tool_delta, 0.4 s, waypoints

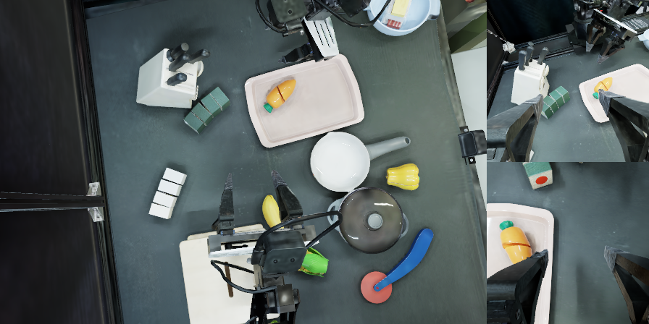R 61 692 293, -59 79 -16, -34 -6 94, 60. L 14 572 32, -11 22 97, 98 18 7, 60. Camera 776, 0 99 10, 100 0 0

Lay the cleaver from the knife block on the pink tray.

R499506494501500501500 L507479517499501507500
